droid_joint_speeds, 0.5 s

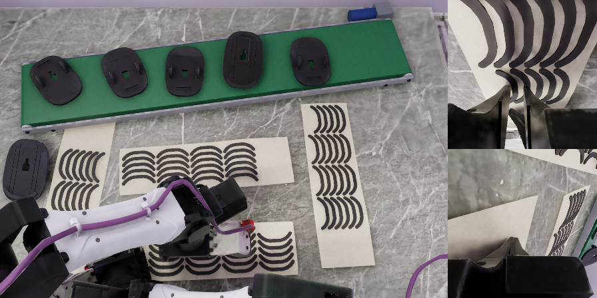R joints 85 127 82 -16 36 -34, 159 151 14, 62 34 -70, 69 19 70, 0. L joints -57 106 64 -51 0 29, 164 82 14, -2 3 -100, -100 -6 1, 16. Camera 2 -5 863, 39 -1 -92, 3 -100 2

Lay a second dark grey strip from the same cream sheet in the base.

[0.00, 0.00, 0.00, 0.00, 0.00, 0.00, 1.00, 0.00, 0.01, 0.01, 0.00, -0.01, 0.02, 1.00]
